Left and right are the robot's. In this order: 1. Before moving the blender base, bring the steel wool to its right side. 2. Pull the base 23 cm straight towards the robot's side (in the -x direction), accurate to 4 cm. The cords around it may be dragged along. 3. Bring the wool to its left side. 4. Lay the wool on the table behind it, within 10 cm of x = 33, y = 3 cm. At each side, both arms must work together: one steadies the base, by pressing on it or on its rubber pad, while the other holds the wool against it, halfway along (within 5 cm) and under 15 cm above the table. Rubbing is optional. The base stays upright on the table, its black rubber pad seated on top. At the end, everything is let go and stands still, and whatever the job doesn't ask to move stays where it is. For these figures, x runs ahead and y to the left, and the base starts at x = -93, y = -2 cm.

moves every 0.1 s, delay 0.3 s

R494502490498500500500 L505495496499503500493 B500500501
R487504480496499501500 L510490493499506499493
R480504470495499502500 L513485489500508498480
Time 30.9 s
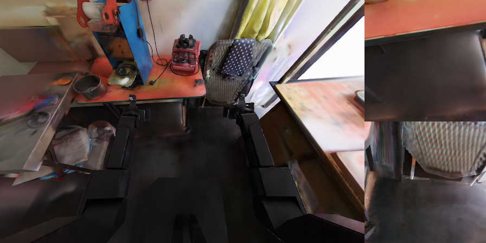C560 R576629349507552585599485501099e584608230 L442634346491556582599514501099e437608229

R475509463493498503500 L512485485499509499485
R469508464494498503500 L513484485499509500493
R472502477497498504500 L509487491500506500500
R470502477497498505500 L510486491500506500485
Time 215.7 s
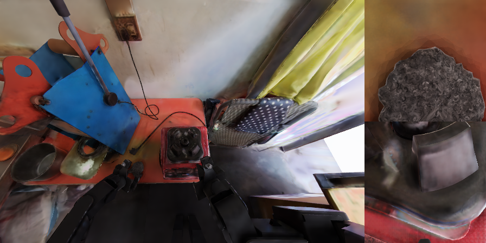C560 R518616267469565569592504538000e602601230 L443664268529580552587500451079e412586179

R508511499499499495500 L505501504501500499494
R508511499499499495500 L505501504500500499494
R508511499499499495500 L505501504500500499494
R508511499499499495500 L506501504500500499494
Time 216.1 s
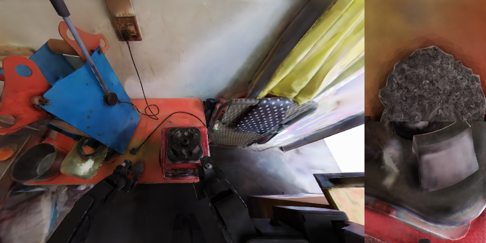C560 R518616267469565569592503539000e602601230 L443664268529580552587500451070e412586179

R508511500499499495500 L505501504500500499494
R508511500499499495500 L505501504501499499494
R508511499499499495500 L505501504501500499494
R508511499499499495500 L505501504500500499495
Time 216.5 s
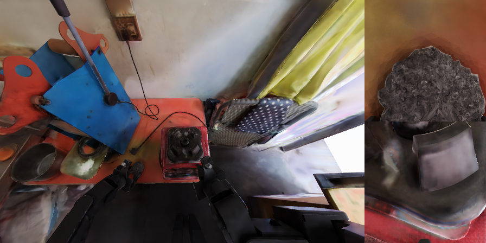C560 R518616267469565569592503539000e602601230 L443664269529580552587500451063e412586179

R508511499499499495500 L505501504500499499495
R508511500499499495500 L505501504501499499507
R508511500499499495500 L505501504
R508511499499499495500 L505501503
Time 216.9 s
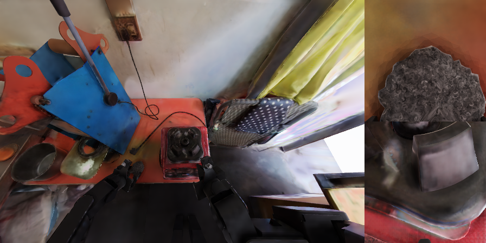C560 R518616267469565569592503539000e602601230 L443664269529580552587500451062e412586179

R508511499499499495500 L505501503
R507511499499499495500 L505501503
R507511500499499495500 L505501503
R507511500499499496500 L505501503
R507511500499499496500 L505501503
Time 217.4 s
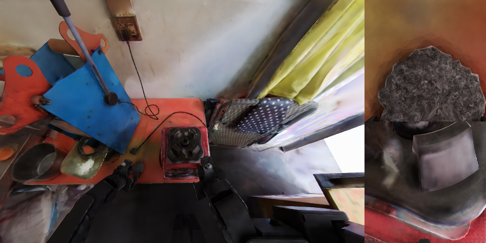C560 R518616267469566569592503539000e602601230 L443664269529580552587500451062e413586179

R507511499499498495500 L505501503
R508511499499498495500 L507497504500501499500
R508511499499499495500 L508492505
R508511499499499495500 L512485508502505498500
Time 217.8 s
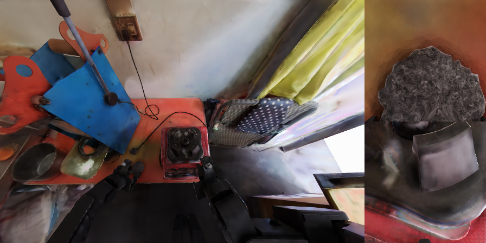C560 R518616267469565569592503538000e602601230 L443664269529580552587500451062e413586179

R508511499499499495500 L517479510503509497500
R508511499499499495500 L519480514505515497500
R508511499499499495500 L516483520507518497500
R508511499499499495500 L514488520506519497500
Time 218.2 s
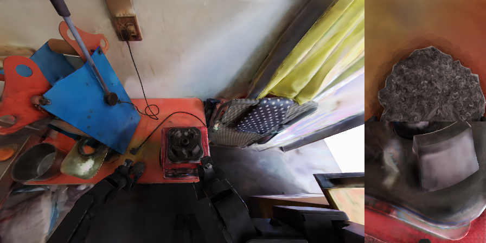C560 R518616267469565569592503539000e602601230 L446663268532581549586498449062e412586180

R508511500499499495500 L515493516505518497500
R508511500499499495500 L513498513504518498500
R508511500499499495500 L513498512504518497500
R508511499499499495500 L513497514504518497500
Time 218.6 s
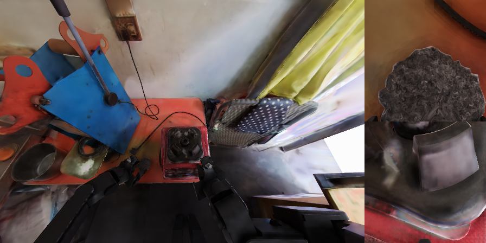C560 R518616267469565569592503539000e602601230 L454658273548575545571497429062e406586189

R508511499499499495500 L514497514504517498500
R508511499499499495500 L517498513504515498500
R508511500499499495500 L517498511503513498500
R508511500499499495500 L512498508502508499500
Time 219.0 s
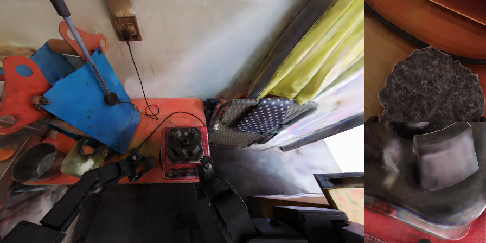C560 R518616267469565569592503539000e602601230 L460658276562571534550497413062e401587200

R508511500499499495500 L509498507502504500500
R508511499499499495500 L510498504501503499500
R508511499499499495500 L511497504501503499500
R508511499499499495500 L509496505
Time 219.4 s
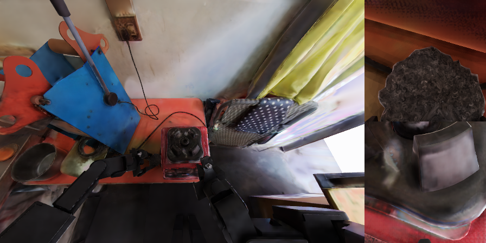C560 R518616267469566569592503539000e602601230 L466657279568568526537499407062e401589209

R508511500499499495500 L511496504
R508511500499499495500 L512495502
R508511499499499495500 L511494503502501498500
R508511499499499495500 L511493503502501497500
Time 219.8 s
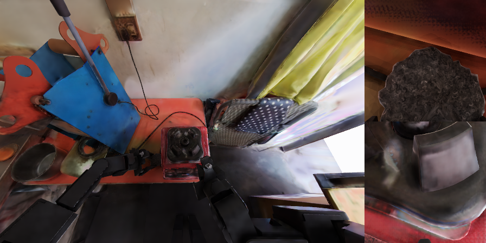C560 R518616267469566569592503539000e602601230 L468658280568569525535499406062e401589211

R508511499499499496500 L511494503501501497500
R508511500499499496500 L511494503501501498500
R508511499499499495500 L508494504
R508511499499499495500 L507493504502501498500
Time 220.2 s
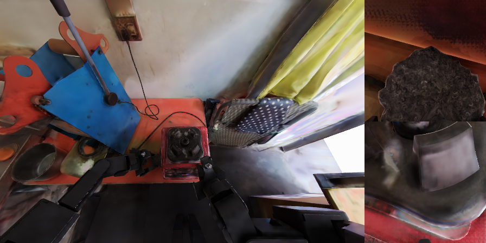C560 R518616267469565569592503539000e602601230 L470658279569568524535498406062e402590210

R508511499499499495500 L506493504502501498500
R508511500499499495500 L505494504
R508511500499499495500 L505494504
R508511500499499495500 L504495504
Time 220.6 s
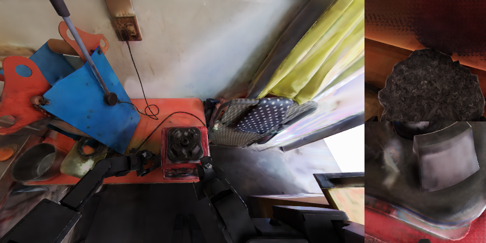C560 R518616267469565569592503539000e602601230 L471658279569568524535498406062e403590211

R508511499499499495500 L504495502
R508511499499499495500 L503496501
R508511499499499495500 L502498500
R508511500499499495500 L502499500
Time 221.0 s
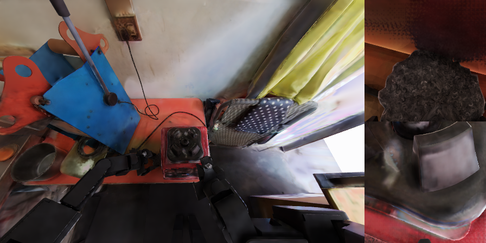C560 R518616267469565569592503539000e602601230 L471658280569568524534499406062e403591211

R508511500499499495500
R508511500499499495500
R508511499499499495500
R508511499499499495500
R508511499499499495500 L502499500
R508511500499499495500 L503499500
R508511500499499495500 L505498500500500499500
R508511499499499495500 L505499499500500498507
R508511499499499495500 L502500499
R508511500499499495500 L498502499499500501507
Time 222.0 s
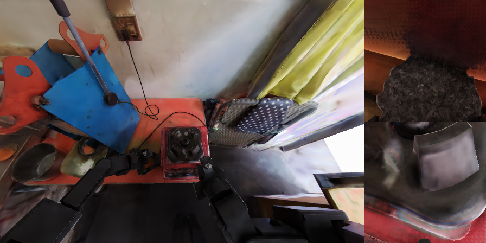C560 R518616267469565569592503539000e602601230 L472656280570567525534499406060e403591211

R508511500499499496500 L497502499
R508511499499499495500 L497502500500500501507
R508511499499499495500 L496503500
R508511499499499495500 L496503500499500501507
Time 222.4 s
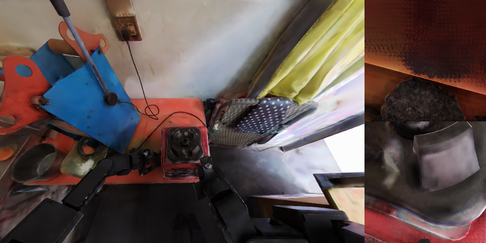C560 R518616267469565569592503539000e602601230 L474656280572565525533499406056e404591211

R508511500499499495500 L500500500500500500500
R508511500499499496500 L500500500500500500507
R508511500499499496500
R508511499499499495500 L500501499500500500507
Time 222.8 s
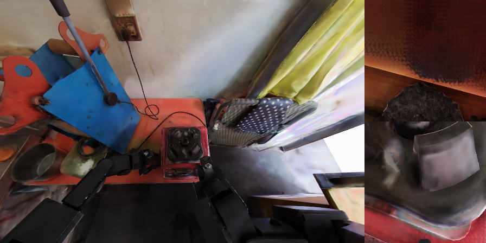C560 R518616267469566569592503539000e602601230 L474655280572565524533499406053e404591211

R509511498499499495500
R509511499499499495500 L500501499499500500507
R508511499499499495500
R508511500499499495500 L500501500500500500507
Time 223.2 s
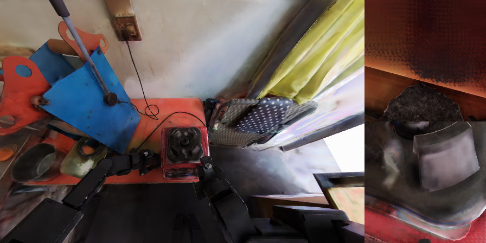C560 R517616267468565569592503539000e602601230 L474655280572565524533499406049e404591211

R508511500499499495500
R509511499499499495500 L500500500500500500507
R509511499499499495500
R509511499499499495500 L499500500500500500507
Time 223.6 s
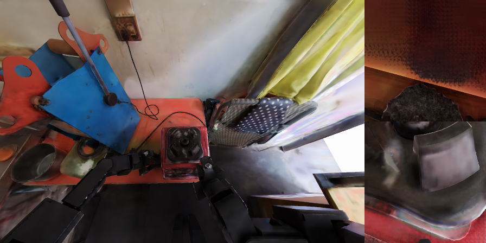C560 R517616267468565569592503539000e602601230 L475655280572565524533498406046e404591211

R509511500499499495500
R509511500499499495500 L499501500500500500507
R509511499499499495500
R509511499499499495500 L499500500500500500507
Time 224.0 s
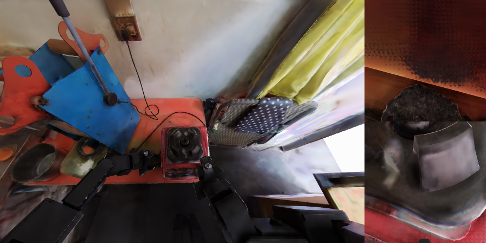C560 R517616267468565569592503539000e602601230 L475655280572565524533498406042e404591211

R509511499499499495500
R509511500499499495500 L499500500500500500507
R509511499499499495500
R509511499499499495500 L500500500500500500507
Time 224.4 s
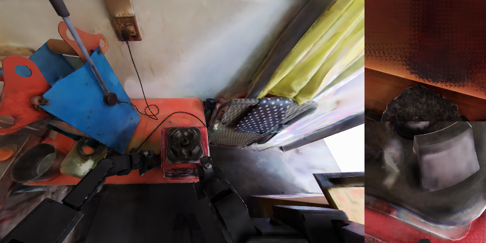C560 R517616267468565569592503539000e602601230 L475655280572565524533498406039e404591211

R509511499499499495500
R509511500499499495500 L500500500500500500507
R508511500499499495500
R509511499499499495500 L499500500500500500507
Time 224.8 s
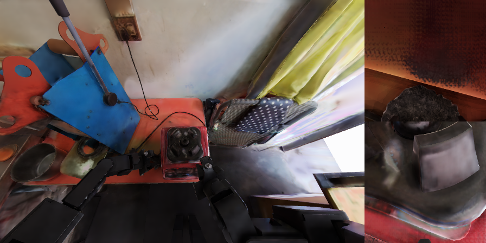C560 R517616267468565569592503539000e602601230 L475655280572565524533498406035e404591211

R509511499499499495500
R509511499499499495500 L500500500500500500507
R509511500499499495500
R509511499499499495500 L500500500500500500507
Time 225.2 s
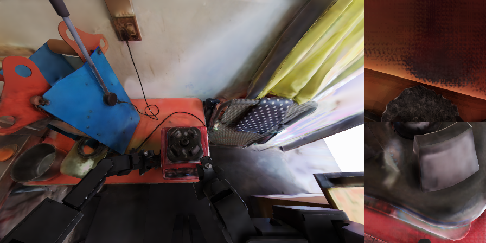C560 R517616267468565569592503539000e602601230 L475655280572565524533498406032e404591211

R509511499499499495500
R509511499499499495500 L500501500500500500507
R508511500499499495500
R508511499499499495500 L500500500500500501507
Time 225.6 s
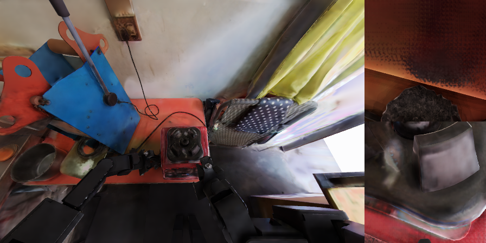C560 R517616267468565569592503539000e602601230 L475655280572565524533498406029e404591211

R509511499499499495500
R509511499499499495500 L500500500500500500507
R509511500499499495500
R508511500499499495500 L500500500500500500507
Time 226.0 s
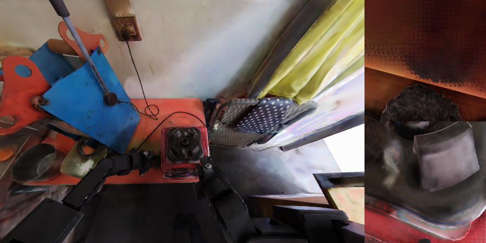C560 R517616267468565569592503539000e602601230 L475655280572565524533498406025e404591211

R509511499499499495500
R509511499499499495500 L500500500500500500507
R509511499499499495500
R509511499499499495500 L500500500500500500507
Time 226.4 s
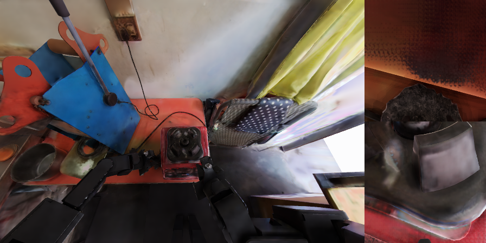C560 R517616267468565569592503539000e602601230 L475655280572565524533498406022e404591211

R509511499499499495500
R509511500499499495500 L500500500500500500507
R509511500499499495500
R509511499499499495500 L500500500500500500507
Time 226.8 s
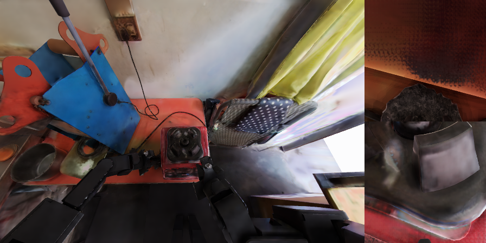C560 R517616267468565569592503539000e602601230 L475655280572565524533498406018e404591211

R509511499499499495500
R509511499499499495500 L500500500500500500507
R509511499499499495500
R509511499499499495500 L500501500500500500507
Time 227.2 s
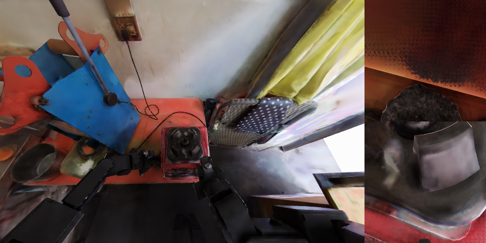C560 R517616267468565569592503539000e602601230 L475655280572565524533498406015e404591211

R508511500499499495500
R509511500499499495500 L500500500500500500507
R508511499499499495500
R509511499499499495500 L500500500500500500507
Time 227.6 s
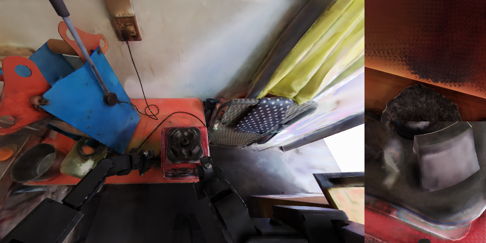C560 R517616267468565569592503539000e602601230 L475655280572565524533498406011e404591211

R509511499499499495500
R509511499499499495500 L500500500500500500507
R509511500499499495500
R509511500499499495500 L500500500500500500507
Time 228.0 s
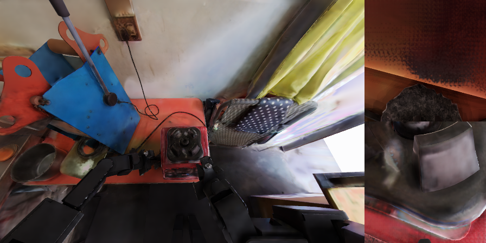C560 R517616267468565569592503539000e602601230 L475655280572565524533498406007e404591211

R508511499499499495500
R509511499499499495500 L500500500500500500507
R509511499499499495500
R508511499499499495500 L500500500500500500507
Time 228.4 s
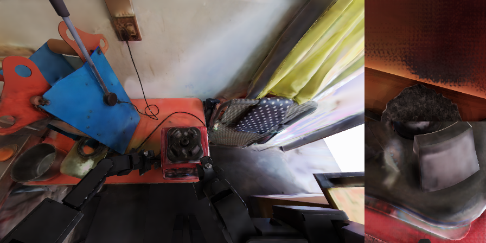C560 R517616267468565569592503539000e602601230 L475655280572565524533498406004e404591211

R509511499499499495500
R509511500499499495500 L500500500500500500507
R509511500499499495500
R509511499499499495500 L497499500500499501514
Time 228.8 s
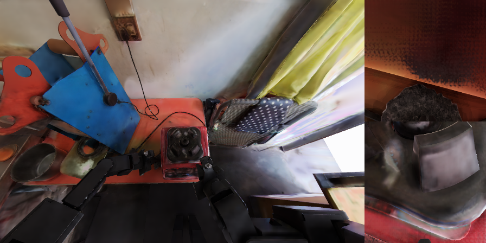C560 R517616267468565569592503539000e602601231 L475655280572565524533498406001e404591211

R509511499499499495500 L495497499500499501514
R509511499499499495500 L492494497499499501538
R509511499499499495500 L488491497499498503530
R509511499499499495500 L484492494500498504540
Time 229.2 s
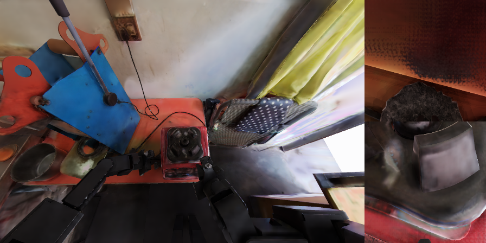C560 R517616267468565569592503539000e602601231 L474656280572566524533498406008e404591211

R509511499499499495500 L485492491499498503531
R509511500499499495500 L486492491499498503540
R508511500499499495500 L486492493500499503534
R509511499499499495500 L492495493499499502520
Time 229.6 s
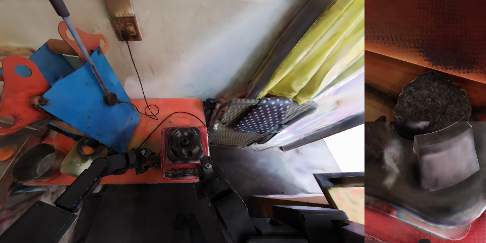C560 R517616267468565569592503539000e602601231 L470652280569568526536499407059e402589209

R509511499499499495500 L497498494499500501506
R509511499499499495500 L500499495
R508511499499499495500 L500500495
R509511499499499495500 L500500495
